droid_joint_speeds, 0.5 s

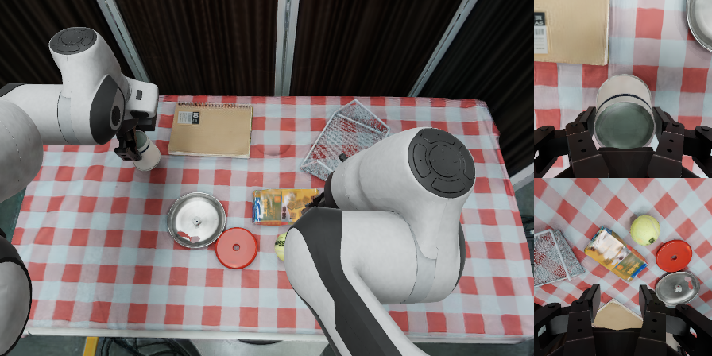R joints 10 -31 3 -158 16 143 96, 403 -143 259, 24 20 -95, -64 77 0, 40. L joints 0 23 0 -116 1 139 44, 601 246 107, 0 0 -100, -100 0 0, 55. Camera 171 -43 896, 40 -1 -92, -1 -100 0

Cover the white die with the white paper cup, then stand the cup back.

[0.00, 0.00, 0.00, 0.00, 0.00, 0.00, 0.00, 0.53, -0.11, -0.23, -0.04, -0.38, 0.02, 0.15, -0.17, 0.35]
